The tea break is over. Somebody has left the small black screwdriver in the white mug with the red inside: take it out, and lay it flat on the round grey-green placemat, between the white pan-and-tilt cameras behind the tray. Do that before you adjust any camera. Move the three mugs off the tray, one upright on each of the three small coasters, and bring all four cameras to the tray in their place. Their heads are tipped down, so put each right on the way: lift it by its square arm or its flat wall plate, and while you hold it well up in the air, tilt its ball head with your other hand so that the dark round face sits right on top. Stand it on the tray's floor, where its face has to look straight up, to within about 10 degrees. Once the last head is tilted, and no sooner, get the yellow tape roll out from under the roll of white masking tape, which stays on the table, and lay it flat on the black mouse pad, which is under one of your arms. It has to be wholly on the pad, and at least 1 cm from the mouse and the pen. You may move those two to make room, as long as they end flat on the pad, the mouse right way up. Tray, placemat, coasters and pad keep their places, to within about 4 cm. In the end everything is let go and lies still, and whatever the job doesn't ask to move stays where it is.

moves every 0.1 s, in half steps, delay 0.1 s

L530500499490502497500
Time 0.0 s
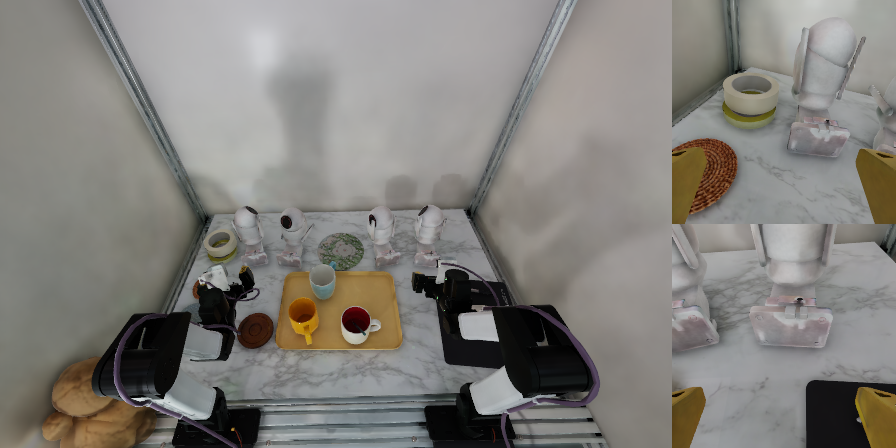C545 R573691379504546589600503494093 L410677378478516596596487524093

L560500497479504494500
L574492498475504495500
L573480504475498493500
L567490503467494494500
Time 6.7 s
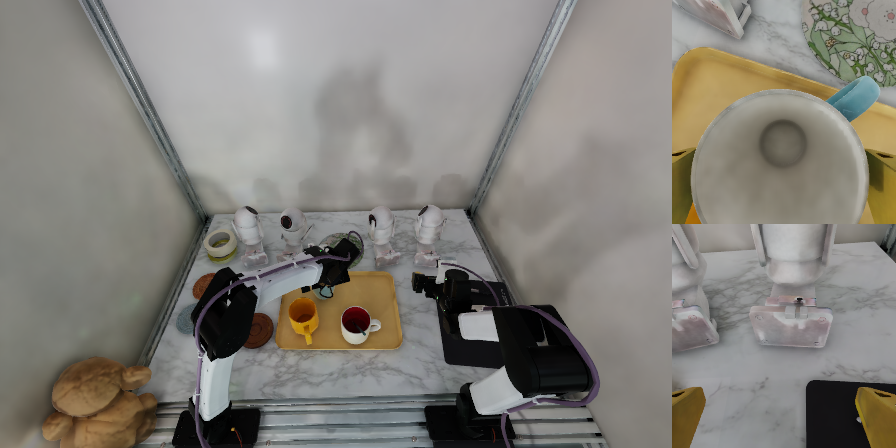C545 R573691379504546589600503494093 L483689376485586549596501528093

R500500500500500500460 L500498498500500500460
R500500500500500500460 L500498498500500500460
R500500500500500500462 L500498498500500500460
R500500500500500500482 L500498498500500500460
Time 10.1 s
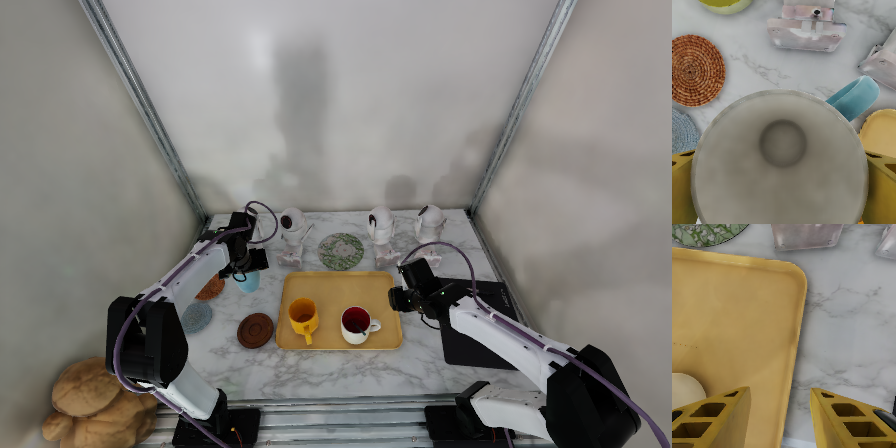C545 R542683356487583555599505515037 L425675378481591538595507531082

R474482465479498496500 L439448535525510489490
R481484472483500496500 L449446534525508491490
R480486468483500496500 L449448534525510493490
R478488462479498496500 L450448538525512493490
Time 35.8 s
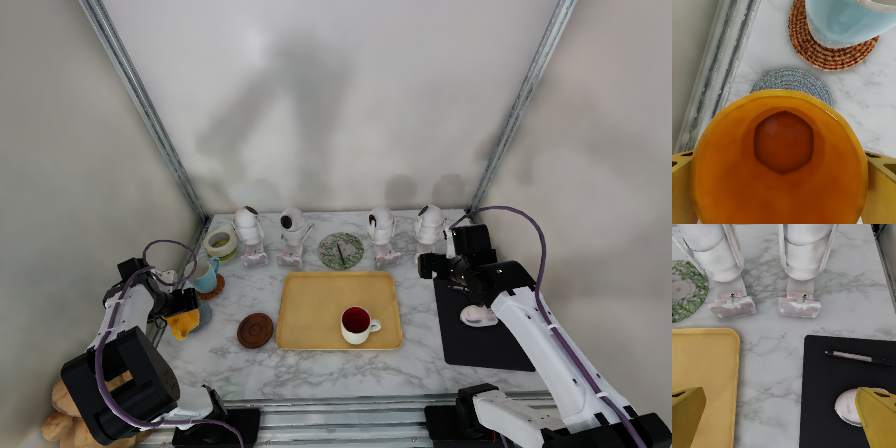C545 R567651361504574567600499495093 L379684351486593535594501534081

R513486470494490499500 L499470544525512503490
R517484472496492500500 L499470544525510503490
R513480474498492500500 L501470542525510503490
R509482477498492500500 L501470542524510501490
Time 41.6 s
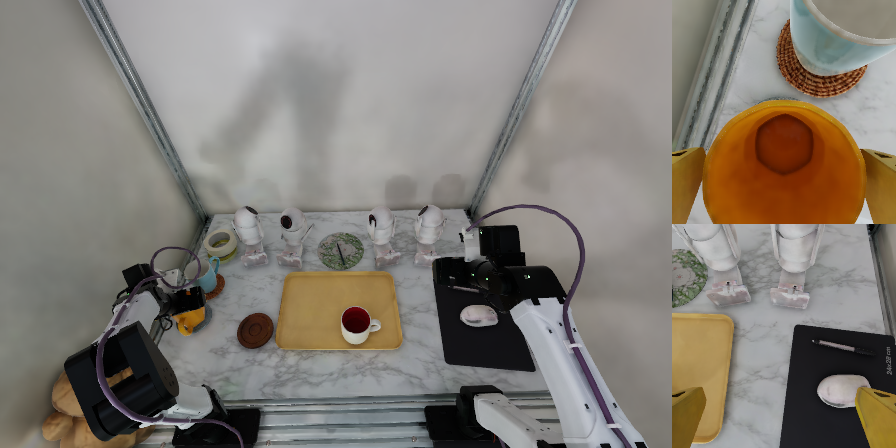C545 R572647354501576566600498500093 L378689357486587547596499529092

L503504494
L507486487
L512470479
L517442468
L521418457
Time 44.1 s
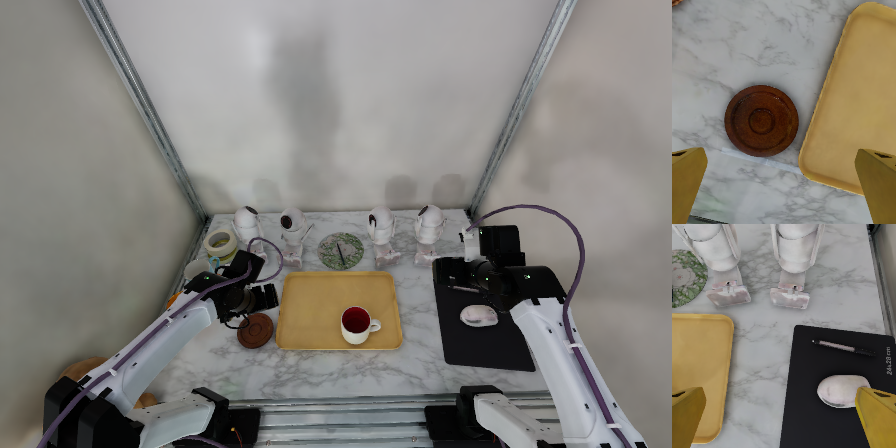C545 R572647354501575566600498500093 L437674347494592538596495528092

L540506483493478507500
L559508485491480507500
L539506488493480507500
L535506486493478507500
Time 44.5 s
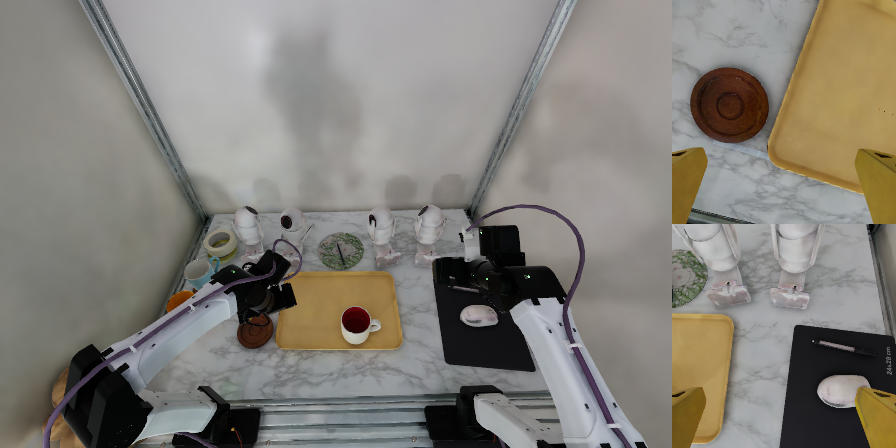C545 R572647354501575566600498500093 L450675346495594534595494532092

L539506486493480507500
L557508484491482507500
L539510486491484509500
L536510484491482509500
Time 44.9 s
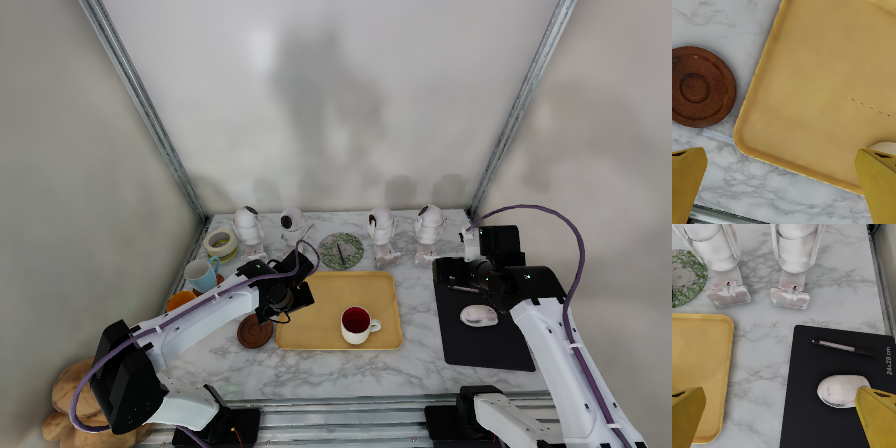C545 R572647354501575566600498500093 L460676346495595531593493535092

L540510483489482509500
L558510481487484508500
L540510481489486507500
L538512478487484508500
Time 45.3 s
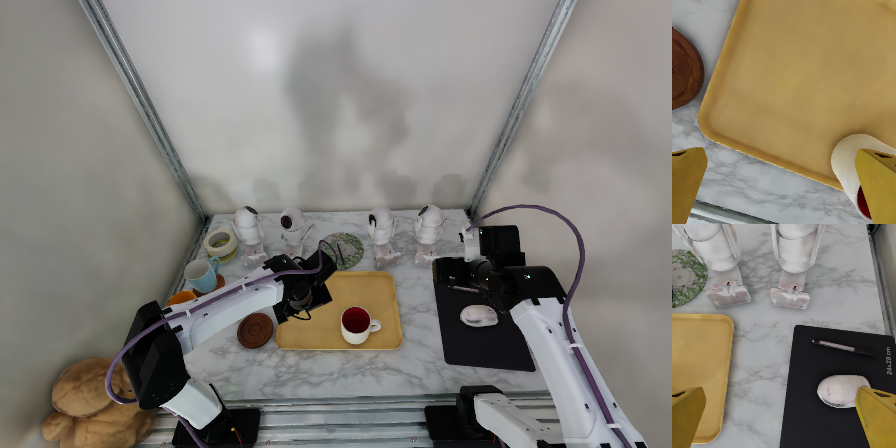C545 R572647354501575566600498500093 L473677346496596528592493540092

L542512475485484508500
L560514475483486508500
L540516475485488510500
L535516472485486510500
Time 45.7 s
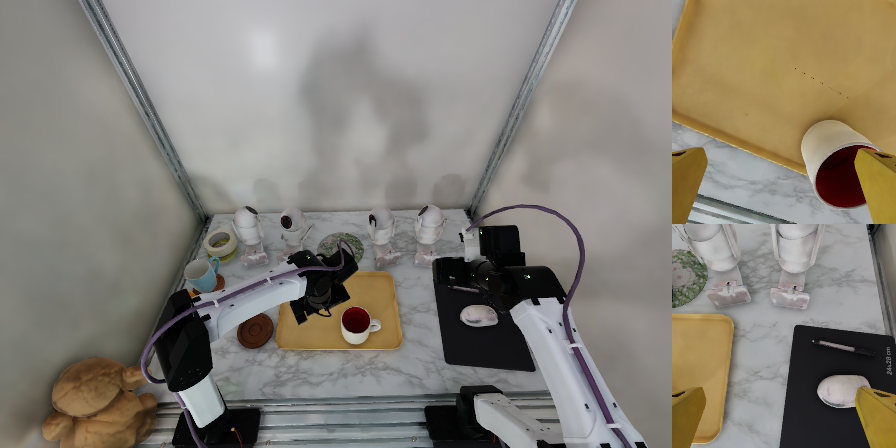C545 R572647354501575566600498500093 L484677345497597524590492543092

L537514472483484510500
L551514474483486508500
L537518474483488510500
L523520473483488512500
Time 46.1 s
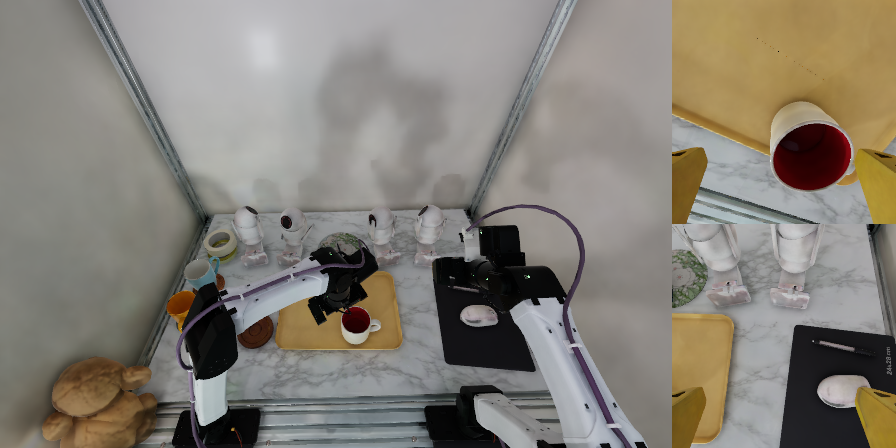C545 R572647354501575566600498500093 L497678345500598519588490547092

L511518475483488514500
L511516477485490514500
L507518475486490516500
L501518474486492516500
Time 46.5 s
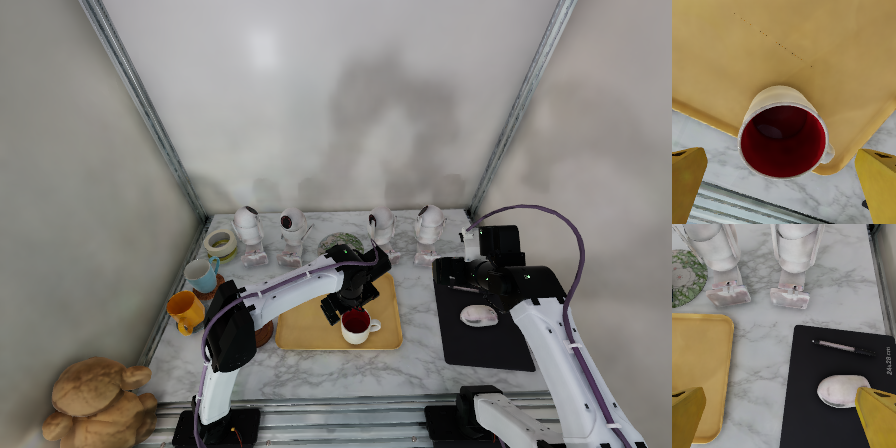C545 R572647354501575566600498500093 L505678344502599515586491550092

L495518474488492515500
L489518477488494515500
L489518477490494517500
L490518479490494517500
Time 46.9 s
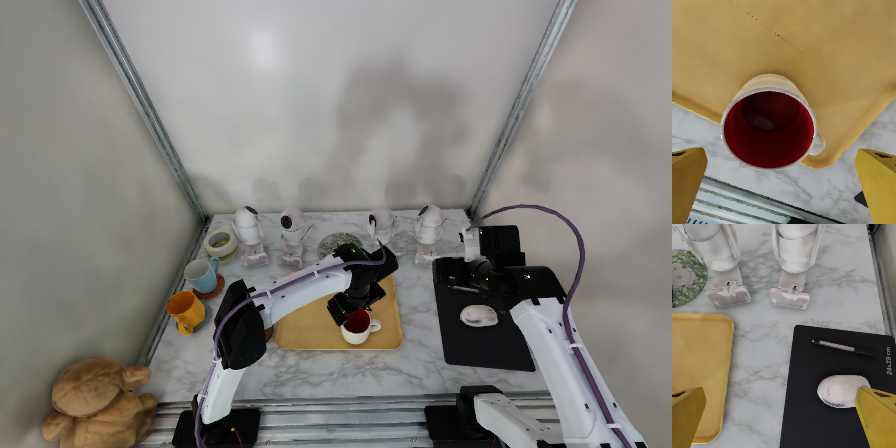C545 R572647354501575566600498500093 L509679343503599512585491552092

L492520479490494517500
L485520477490494517500
L478518480492496517500
L474518481492496517500
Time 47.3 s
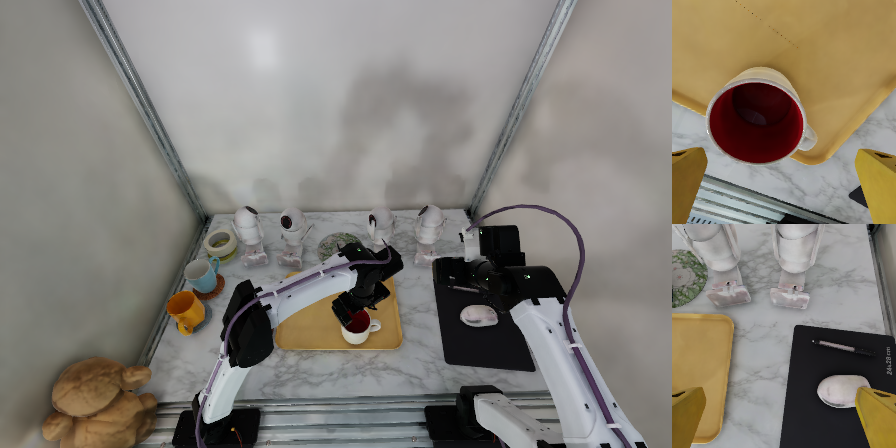C545 R572647354501575566600498500093 L511679343503599511585492553092

L472516481492496517500
L472516481492496517500
L472516483494496517500
L476516485494498515500
L483512488495498513500
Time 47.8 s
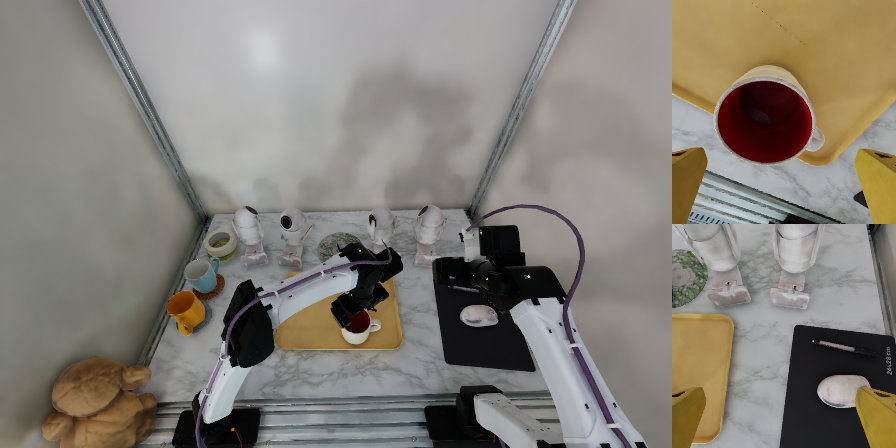C545 R572647354501575566600498500093 L510680342500600509584495554092

L487508493499500508500
L492502499
L496498502
L496498504
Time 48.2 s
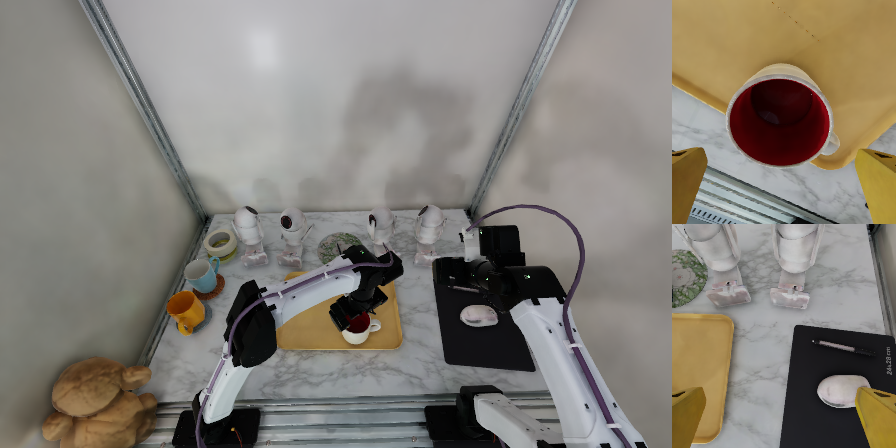C545 R572647354501575566600498500093 L508681340496600507584500554092

L496498504
L496498502
hold
hold
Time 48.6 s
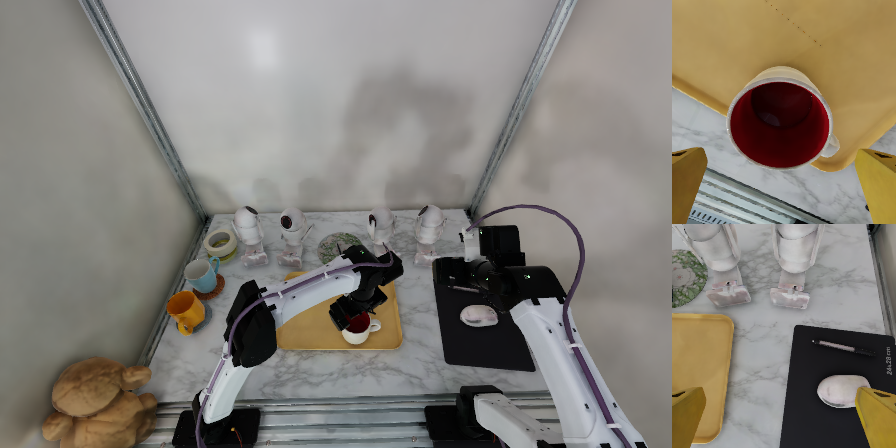C545 R572647354501575566600498500093 L508681341495600507584500554092

hold
L498518500
L498534500
L502528502
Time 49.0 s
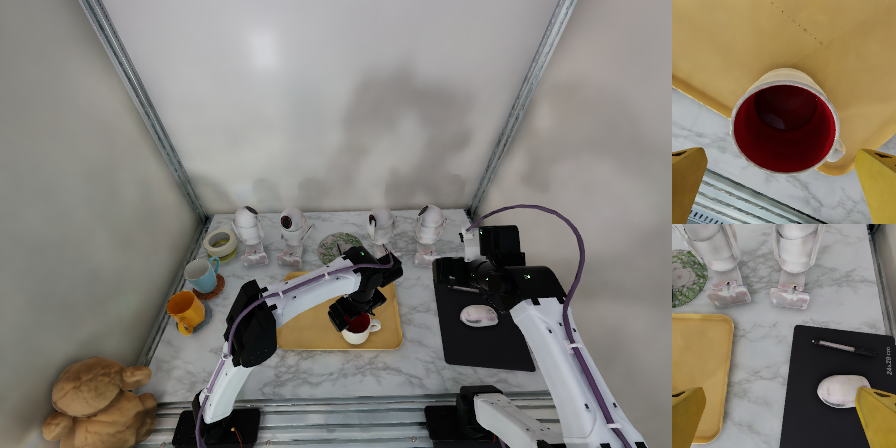C545 R572647354501575566600498500093 L507684340493600506584502554092

L513520509505500491500
L519514512507500489500
L519514512507500489500
L517516512507500489500
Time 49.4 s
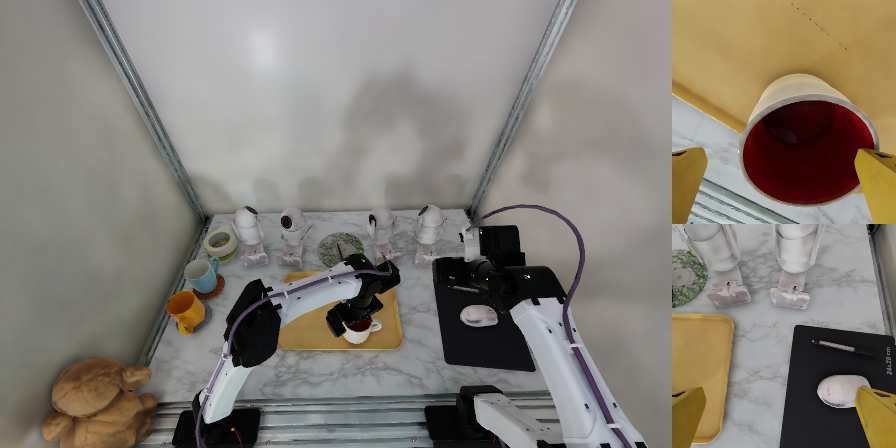C545 R572647354501575566600498500093 L505689339490599506584505554092

L519514512507500489500
L517512510505500489500
L517510510505500489500
L515510510505500491500
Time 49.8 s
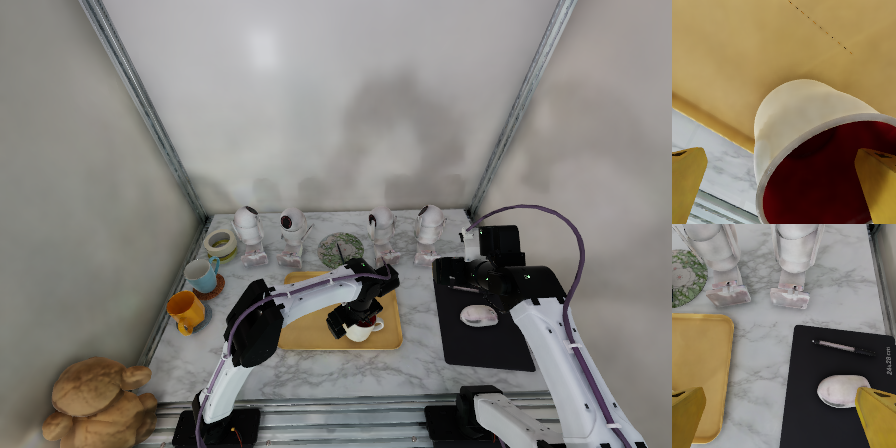C545 R572647354501575566600498500093 L505692340491599507584504554092

L513512511505500491500
L515508510505500491500
L515504510505500491500
L517496510505500491500
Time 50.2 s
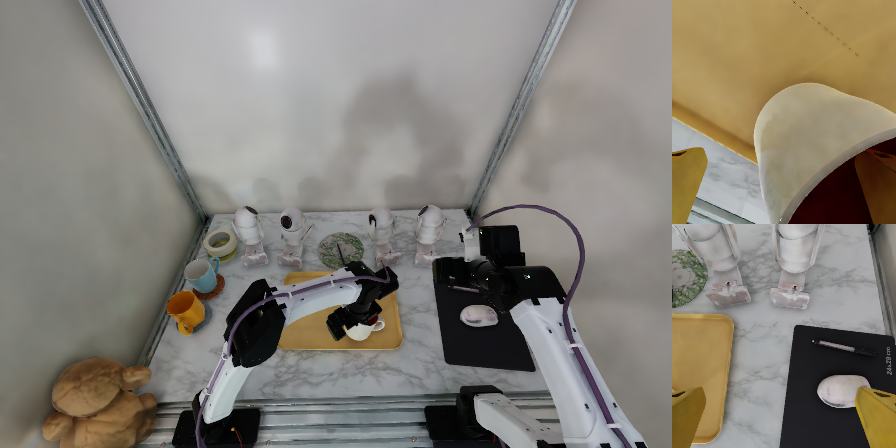C545 R572647354501575566600498500093 L505695340491599507584504554092

L517496510505500491500
L515496510505500491500
L515496510505500491500
L515494510503500492500
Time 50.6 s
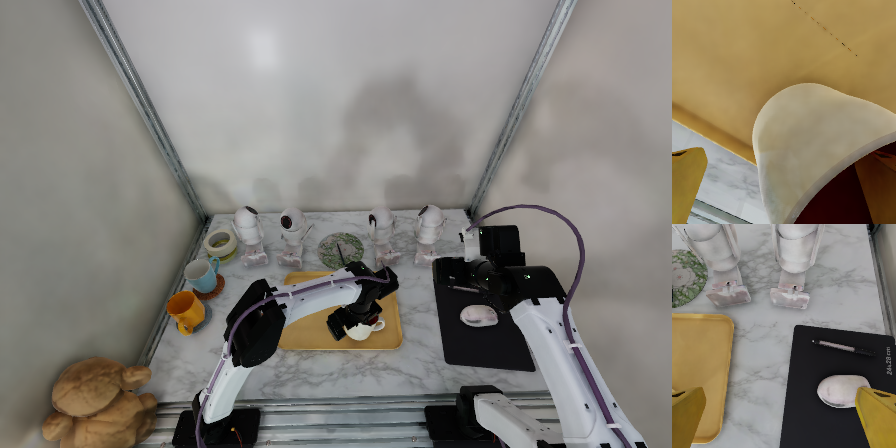C545 R572647354501575566600498500093 L506695340492599507584503554092

L511494509503500494500
L509492505
L504492504
L502494502
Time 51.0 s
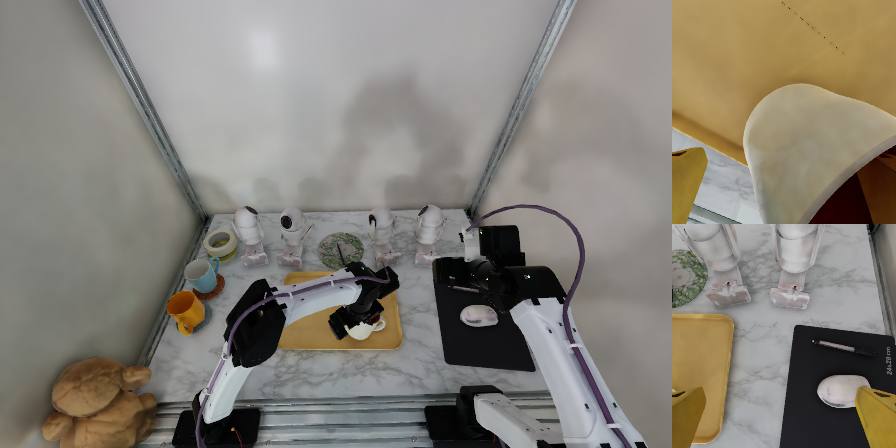C545 R572647354501575566600498500093 L507695341494599509584500554092

L500492502
L500494500
L500494500
L500494500
L502494500
L502494500
L502494500
L500494500
L500496500
hold
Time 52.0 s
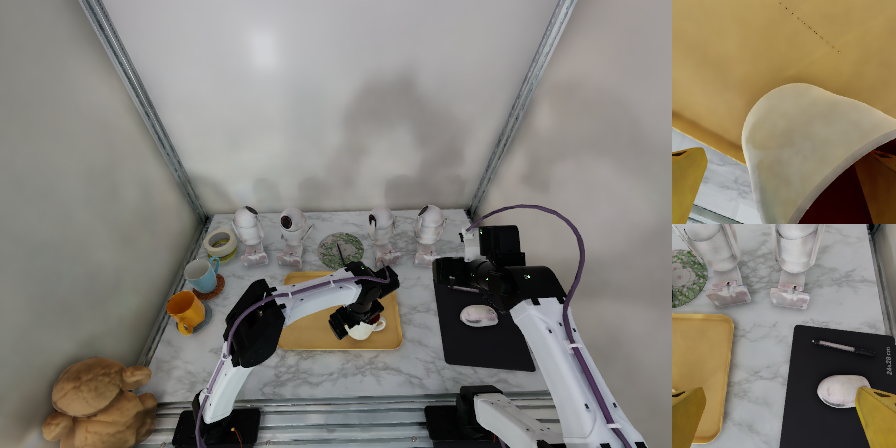C545 R572647354501575566600498500093 L507695341495599509584500554092

hold
hold
hold
L500502498498500500460
L500502498498500502460
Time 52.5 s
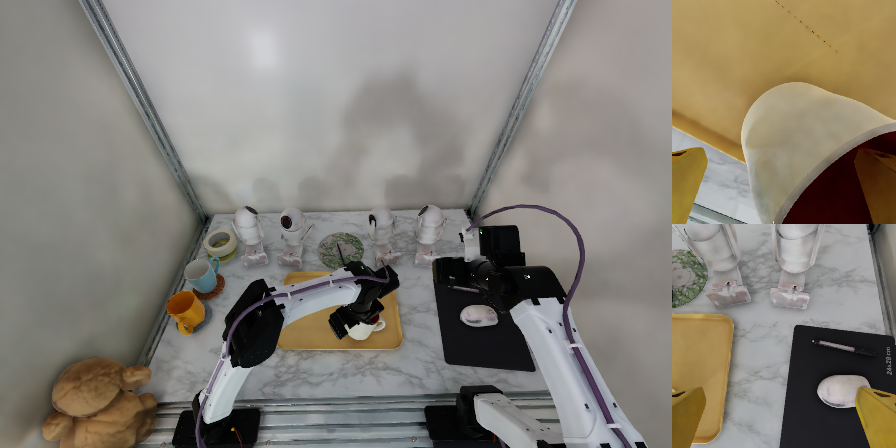C545 R572647354501575566600498500093 L507694341495599509584499554083

L500502498498500502460
L502502500500500500460
L502502502500500500460
L502502502500500500475
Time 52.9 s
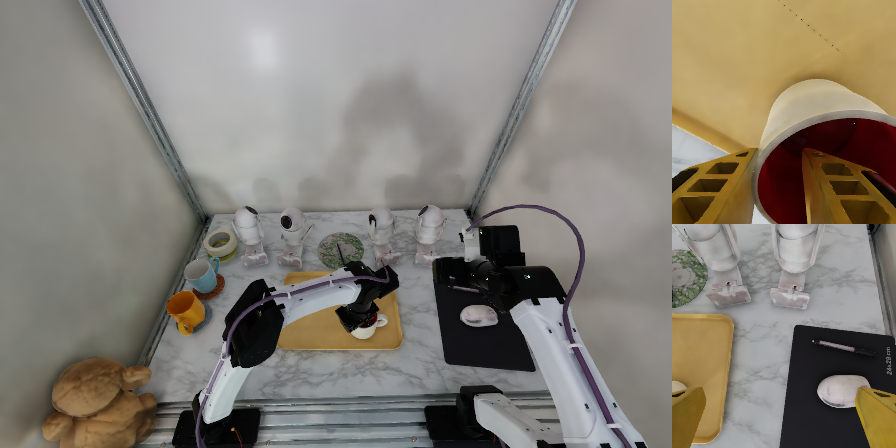C545 R572647354501575566600498500093 L507694341494599509584500554016

L504502502500500500492
L504502502500500500494
L504502502500500500494
L502502502500500500494
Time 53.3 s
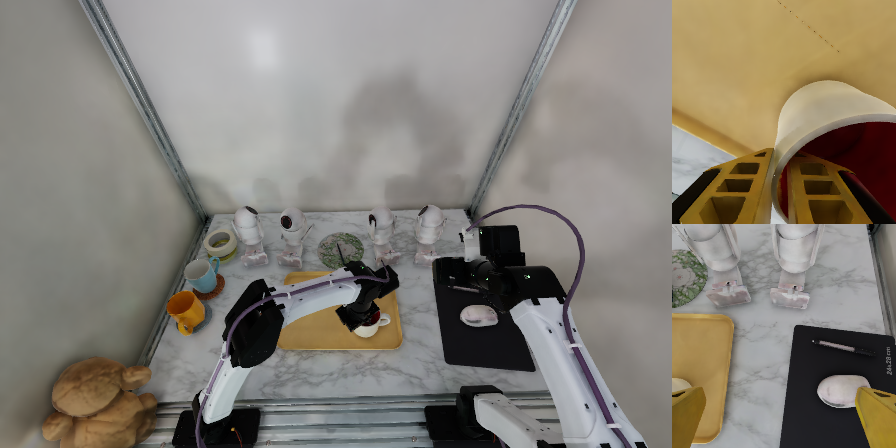C545 R572647354501575566600498500093 L507694341494599509584500554006

L500482500
L500464500
L498432500
L494412497
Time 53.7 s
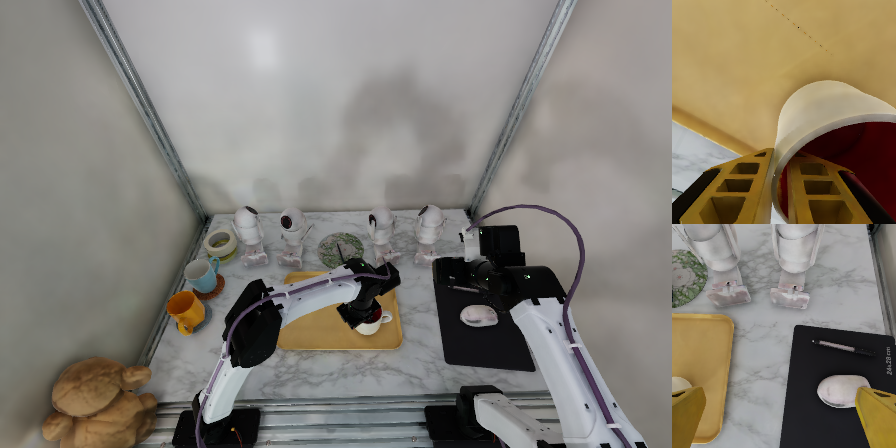C545 R572647354501575566600498500093 L509690342496599510584497554006

L459424492495492507494
L424446488493486509494
L398464483489480513494
L382460487493476509494
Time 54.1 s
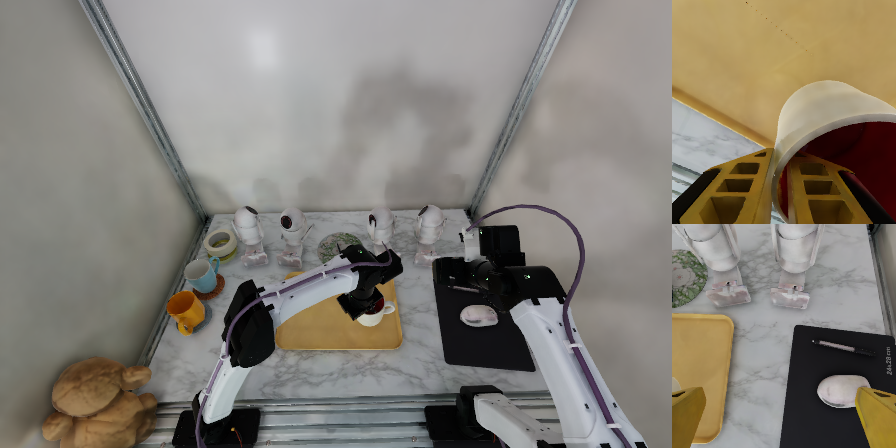C545 R572647354501575566600498500093 L507681342496599510583498556006

L384454493498476502494
L386458491500476498494
L419470491500482498494
L423480494502484498494
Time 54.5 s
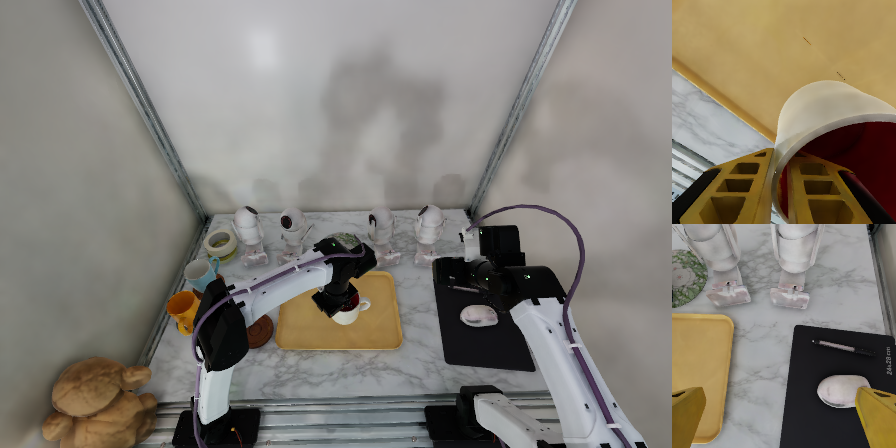C545 R572647354501575566600498500093 L490676342492599507576501565006

L421488495502484498494
L403490493500482498494
L423484496502486496494
L430482500505488493494
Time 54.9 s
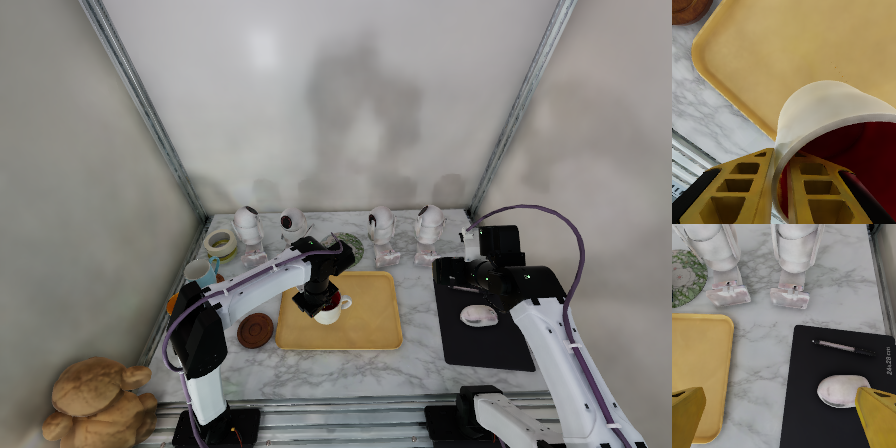C545 R572647354501575566600498500093 L478676342490599505570503571006

L427488496503492494494
L411494494502490496494
L427494496502492498494
L429494496
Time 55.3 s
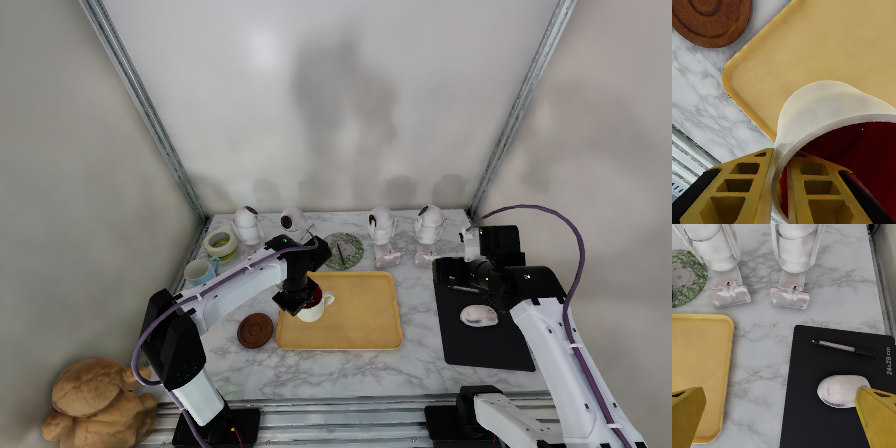C545 R572647354501575566600498500093 L466674343491600505564502577006

L427498494504502498494
L411502492
L425500494
L431502496504504498494
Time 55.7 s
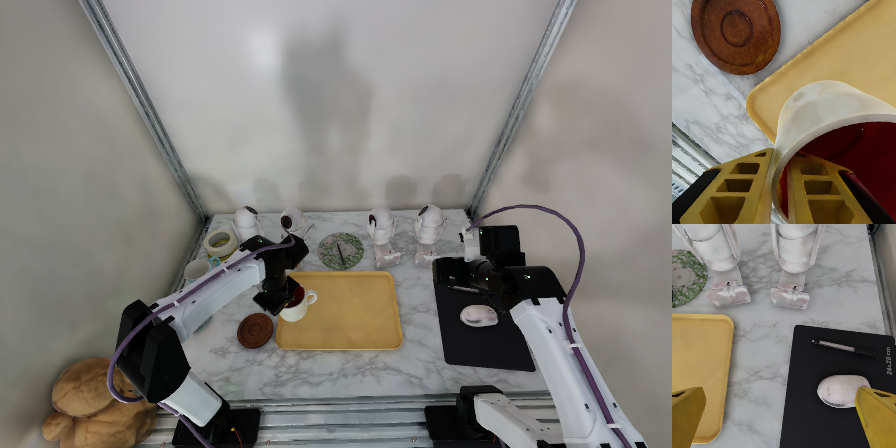C545 R572647354501575566600498500093 L456674343492600504562502579006

L429508496504506498494
L415514495504506498494
L431508496504506500494
L447518496504508498494
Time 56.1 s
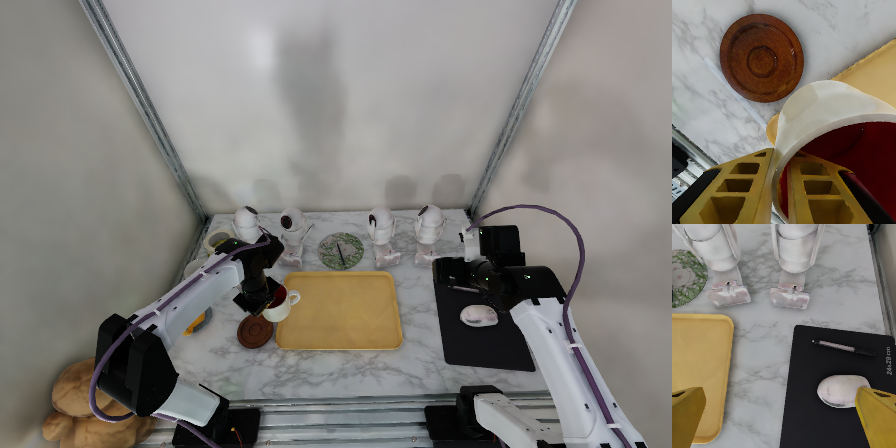C545 R572647354501575566600498500093 L442675343492600504560502580006

L457526497504510498494
L457534495504508498494
L459530496504506498494
L472522499508508497494
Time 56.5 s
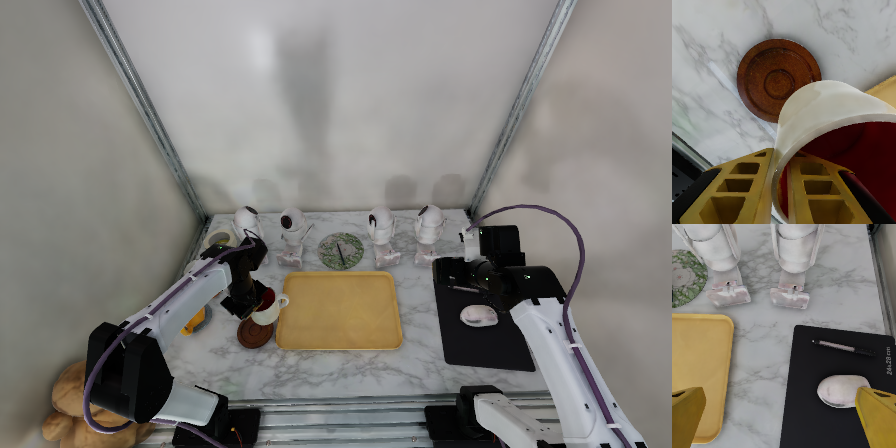C545 R572647354501575566600498500093 L434679343492600503561503579006

L478516500508506497494
L486512500508506497494
L492512499506504497494
L496516496506504497494
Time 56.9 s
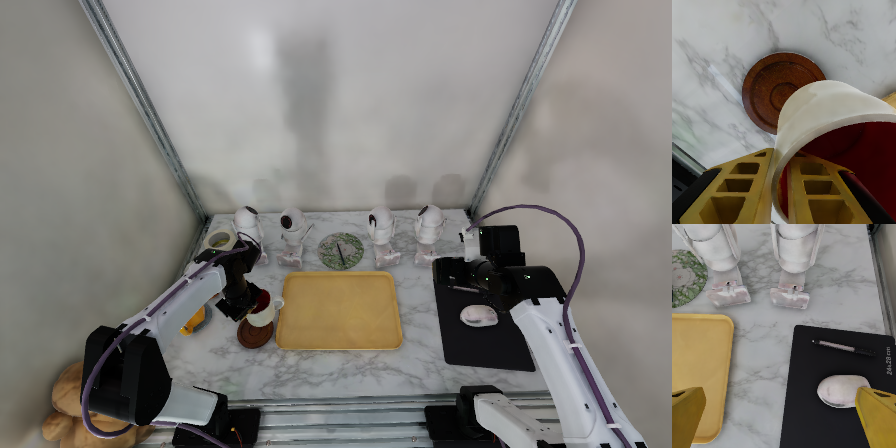C545 R572647354501575566600498500093 L431681343492600504562502578006

L497520494504502498494
L497518494
L498516496
L498516496
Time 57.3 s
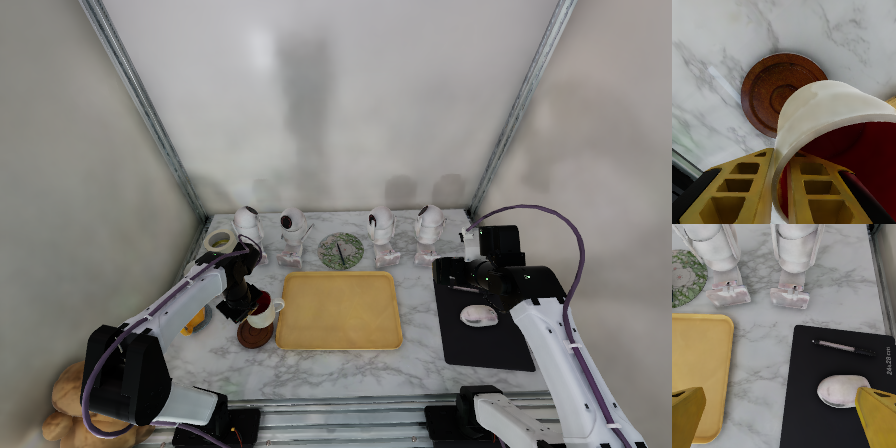C545 R572647354501575566600498500093 L431683343492600504563502578006

L497514494
L497510494
L497508494
L497508494
